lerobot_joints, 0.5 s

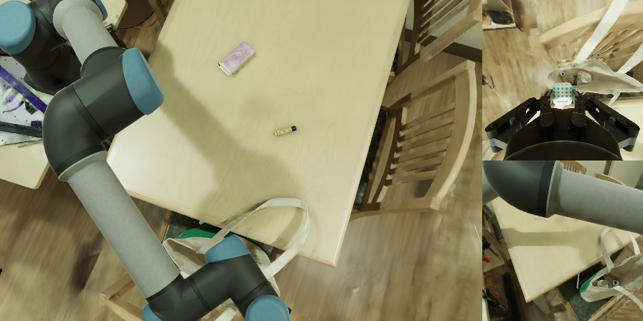R joints -218 -27 38 -101 -90 -303, 764 -424 145, 0 0 -100, -100 9 0, 41. Camera 681 -322 1119, -7 21 -97, 95 31 0
{"j1.pos": -217.9, "j2.pos": -27.2, "j3.pos": 38.4, "j4.pos": -101.4, "j5.pos": -89.9, "j6.pos": -302.6, "grip.pos": 48}

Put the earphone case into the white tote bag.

{"j1.pos": -218.0, "j2.pos": -26.7, "j3.pos": 38.2, "j4.pos": -101.3, "j5.pos": -89.8, "j6.pos": -302.6, "grip.pos": 1}
